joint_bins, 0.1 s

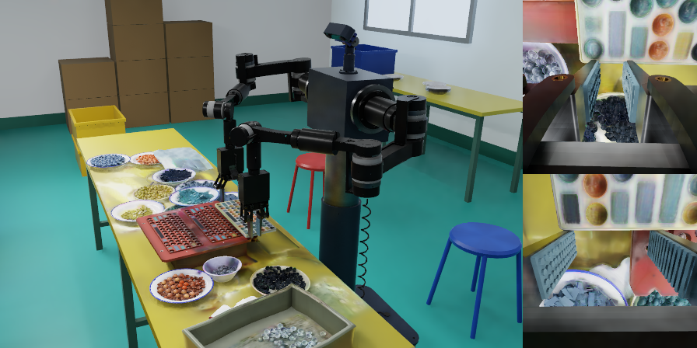R joints -5 82 -64 85 88 -40, 420 -101 122, 0 -2 -100, 99 11 -1, 62. L joints 2 61 -78 92 -89 -146, 432 206 127, 0 1 -100, -99 -11 0, 20. Camera 945 1677 899, -32 -88 -34, -94 34 0

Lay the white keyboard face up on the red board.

128 129 133 128 128 125 195 128 132 134 128 128 130 67
